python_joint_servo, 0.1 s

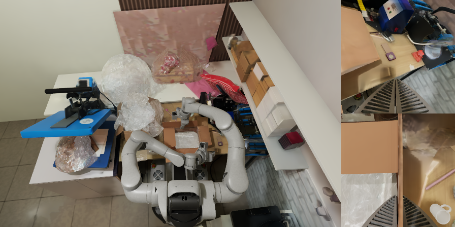R joints 17 -12 -121 -68 51 -39 55, 568 -23 88, -1 11 -99, 100 4 0, 6. L joints 9 17 112 -130 -118 -24 63, 341 -248 111, 42 -57 -70, -39 -81 43, 0. Camera -152 34 1359, 56 2 -83, -1 -100 -3
right.servo_j([0.294, -0.204, -2.111, -1.190, 0.882, -0.688, 0.967])
right.gripper.move(0.006)
left.servo_j([0.162, 0.292, 1.953, -2.269, -2.065, -0.417, 1.101])
left.gripper.move(0.000)

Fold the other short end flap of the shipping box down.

right.gripper.move(0.000)
left.servo_j([-0.074, -0.181, 2.235, -2.111, -2.350, -1.121, 1.102])
